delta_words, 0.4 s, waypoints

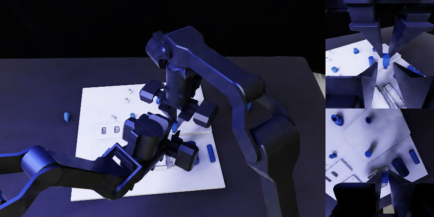R 37 611 479, 1 100 -1, 87 -1 -50, 9. L 23 622 454, 45 40 80, 87 -1 -49, 29. Camera 713, 0 76 65, 100 0 0

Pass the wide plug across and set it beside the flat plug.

R right 0 tipaway 0 close 5 L right 2 down 2 away 4 tipaway 0 close 23
